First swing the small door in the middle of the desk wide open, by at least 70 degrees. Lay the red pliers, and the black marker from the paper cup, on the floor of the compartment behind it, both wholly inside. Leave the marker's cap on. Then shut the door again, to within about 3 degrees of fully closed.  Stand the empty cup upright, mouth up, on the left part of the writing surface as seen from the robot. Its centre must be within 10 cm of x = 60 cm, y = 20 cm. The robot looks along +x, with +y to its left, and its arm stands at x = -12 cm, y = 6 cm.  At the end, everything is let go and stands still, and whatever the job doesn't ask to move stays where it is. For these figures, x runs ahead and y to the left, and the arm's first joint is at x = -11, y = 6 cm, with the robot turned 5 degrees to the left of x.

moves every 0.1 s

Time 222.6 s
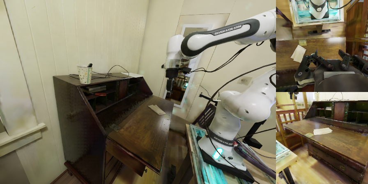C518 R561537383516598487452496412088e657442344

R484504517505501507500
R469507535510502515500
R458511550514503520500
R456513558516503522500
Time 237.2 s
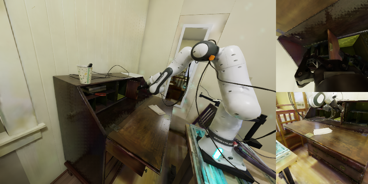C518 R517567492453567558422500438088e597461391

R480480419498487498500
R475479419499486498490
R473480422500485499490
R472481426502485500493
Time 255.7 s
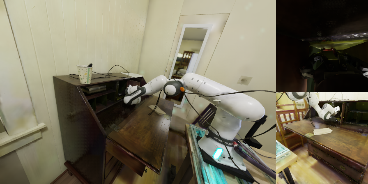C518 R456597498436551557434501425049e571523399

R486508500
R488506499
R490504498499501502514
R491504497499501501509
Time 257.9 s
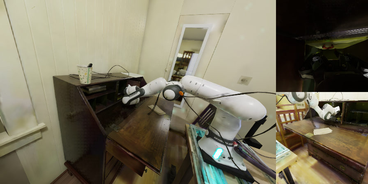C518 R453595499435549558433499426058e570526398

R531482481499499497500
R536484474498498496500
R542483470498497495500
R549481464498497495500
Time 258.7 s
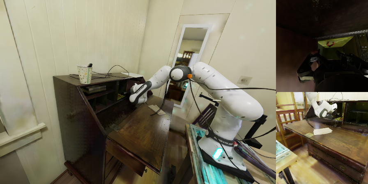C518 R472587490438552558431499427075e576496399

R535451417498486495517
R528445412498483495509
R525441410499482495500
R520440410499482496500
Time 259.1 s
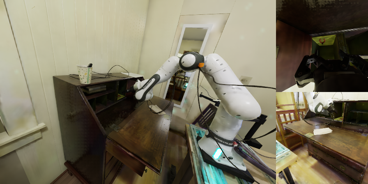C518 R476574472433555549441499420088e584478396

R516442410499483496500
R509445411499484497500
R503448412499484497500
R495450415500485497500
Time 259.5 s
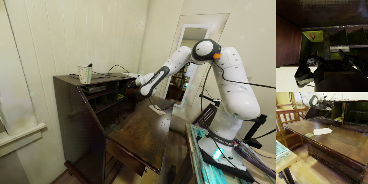C518 R474559452427555540451499413088e592463388

R490451419500486497500
R485452421501487498500
R482453422501487498500
R480454423501488499500
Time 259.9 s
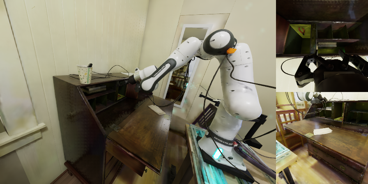C518 R467547435423555532460499408088e596456380

R480455425501488499500
R480455427501489499500
R478454428501489499500
R476453430501489499500
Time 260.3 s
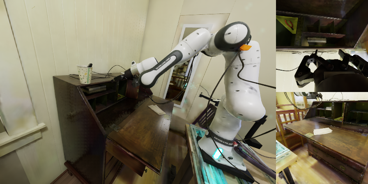C518 R457533414420555523470498405088e599452371

R474452431502489499500
R474455436503489500500
R473458441504490500500
R472467451504492499500
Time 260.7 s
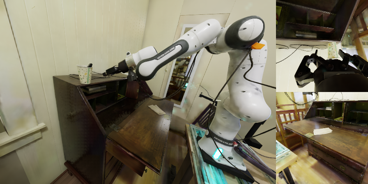C518 R448521396418555517478497403088e599450364

R471473460504494499500
R480482472504496499500
R488490483503497500500
R494498490502498500500
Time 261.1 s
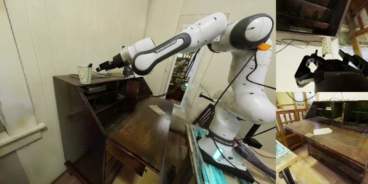C518 R442515389418555515481499402088e598450359

R498502494
R499501494
R499500492
R499498491
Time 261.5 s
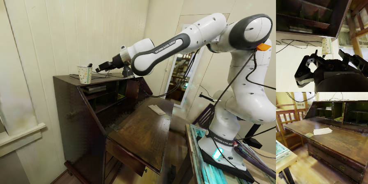C518 R442516389418555515481499402088e597450359

R500498493
R501499497
hold
R502499501
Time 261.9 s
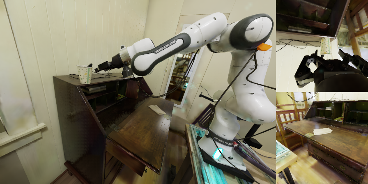C518 R441516388418555515482499402088e597450358

R502499501
R502499501
R502499501
R502499501
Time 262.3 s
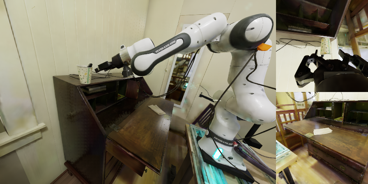C518 R441516388418555515482500402088e597450358

R502499501
hold
hold
hold
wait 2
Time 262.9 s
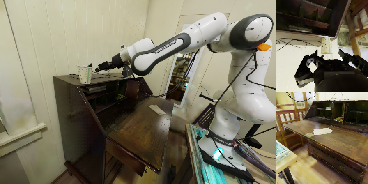C518 R442515388418555515482500402088e597450358

hold
R501501499
R501501499
R501501499
hold
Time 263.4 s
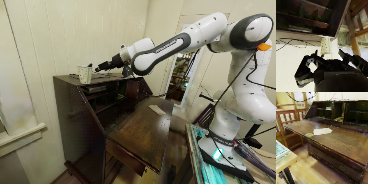C518 R442515388418555515482500402088e597451358

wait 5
R487514501
R474528502
R462536504
R450539507
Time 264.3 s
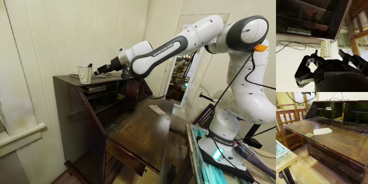C518 R439522387419556514483500402088e593453359

R444531509
R442522511
R444514510
R447510509
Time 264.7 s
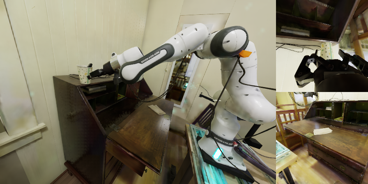C518 R428528390418555515483501401088e583461360

R454507507
R460506506
R470505504
R477505502
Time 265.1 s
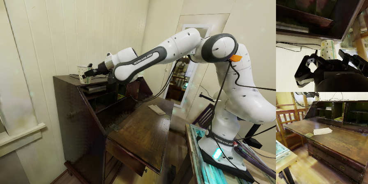C518 R421529391417554515483501402088e578466361

R483505501499500499460
R486506500499500499460
R488506500498500498460
R489506499498500498460
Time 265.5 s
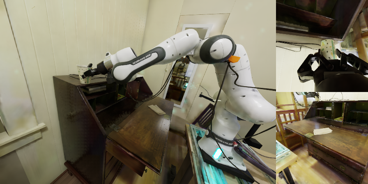C518 R419529391417554515483501401068e577468362

R490505499498500499460
R491505499499500499460
R493505499499500499460
R495505499
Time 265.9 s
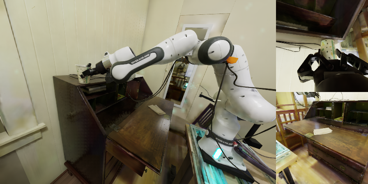C518 R417528391417554514483500401068e575469362

R497505499
R500505499
R501505499
R502505499
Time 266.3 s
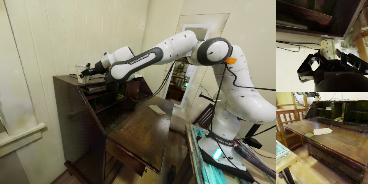C518 R416528391417554514483500401068e575470362

R502505499
R502505499
R502505499
R503505499
R503505499
R503505499
R503505499
R507498499
R511491498
R528489498500503499490
R545486497500505499490
R563486497500508499490
R577485497500509500490
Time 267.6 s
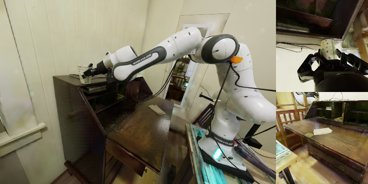C518 R422528391419556518479501402068e578466357

R583493501500512501490
R586501506499514502490
R574521515498517503490
R562539522497519503490
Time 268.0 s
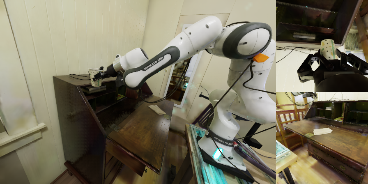C518 R439532392423557529466502406068e585459345

R548553530498519503490
R536555535501520504490
R527554536502518505490
R521552534503516506490
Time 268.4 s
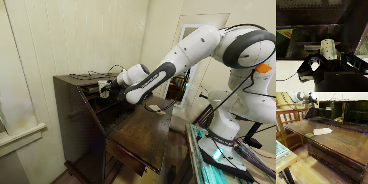C518 R449551399430560539452501412068e581465337

R516548528504512506490
R513543525504510506490
R508540521503506507490
R504539518502504507490
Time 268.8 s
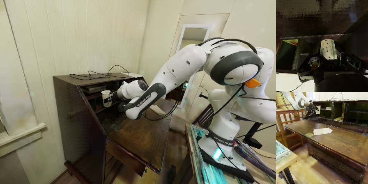C518 R453572404435560547444503417068e572477333

R501534517502502507490
R500529516502502507490
R497520513502501507490
R496513509502501507490
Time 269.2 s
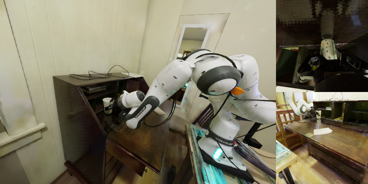C518 R455591407435560547442502418068e565489335

R495503507502500507490
R495494506503500506490
R498497506502501504490e497508499
R499499505501501504490
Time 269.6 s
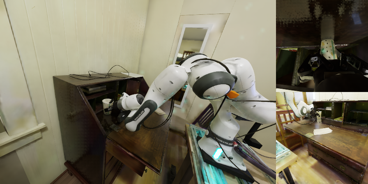C518 R454592407433557548443501418068e563492336

R501499505501501503490
R501499505501501503490
R501499504501501502520
R501499504501501502520
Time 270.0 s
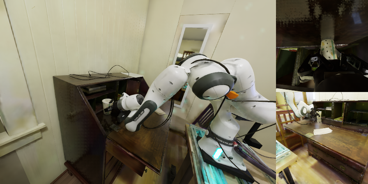C518 R454593407433557548442501418072e563493336

R502499504501501502520
R501495505501501503513
R499488505501501503500
R498483505502500504500
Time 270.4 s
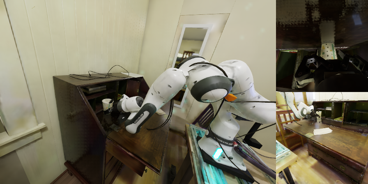C518 R454595408433557548442501418088e562495336

R499484504501500503500
R501488503
R503493502
R503495500
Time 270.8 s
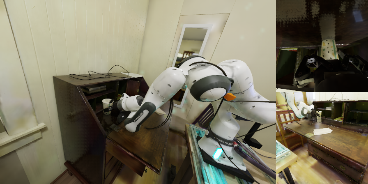C518 R453593409432554549442500419088e562495336

R504498499e502496496
R505500498e502497495
R505501498
R505502497
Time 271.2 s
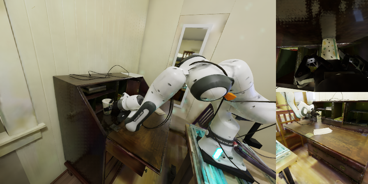C518 R453592409432554549442500419088e563494336

R503502496
R502501497
R501501498
hold
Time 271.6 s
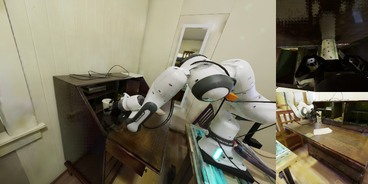C518 R454592408432555548442500418088e563494335

hold
hold
hold
R506500495
R514499489499500498500
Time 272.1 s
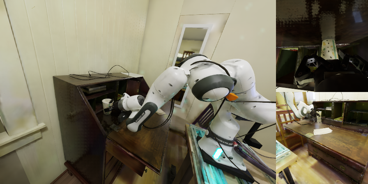C518 R455592408432555548442500418088e563493335

R521497484
R526495481498501498500
R527483481495502493500
R528472482491504489500
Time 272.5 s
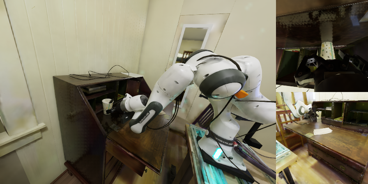C518 R461591403435559547442501419088e567487332

R526458486487504483500
R523447487484503478500
R518448493485493477500
R513454498486484477500
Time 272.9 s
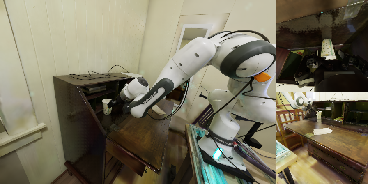C518 R466579400450577540440503420088e578469334

R509463506488476479500
R504466512489472481500
R497465514490471483500
R491465514491470484500
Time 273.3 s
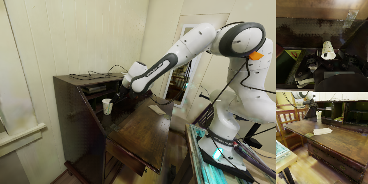C518 R471571404463591519462503408088e587457352

R487471511493470484460
R484478509494470484460
R480487508497470483461
R477493508499470482470
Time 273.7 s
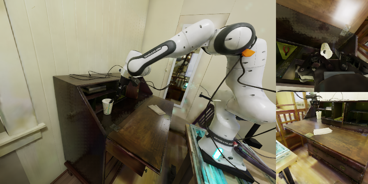C518 R472562406478597504491502400061e589456360

R473499510501471482480
R471504511502471482489
R470507513502471482500
R469507513501470482500e449561524
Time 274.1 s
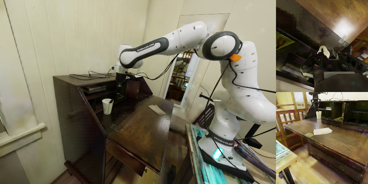C518 R471559407498600501520502402045e582463362

R471509512501478488500
R472510510500487494500
R477511508499493498500
R481510505499496500500
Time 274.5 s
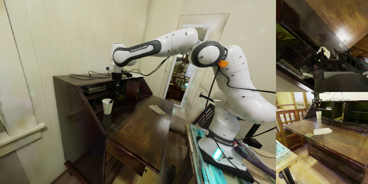C518 R468560409507600503532501405045e575470365

R483508503498497501500
R484507501498497501500
R485506501499498502500
R487502501
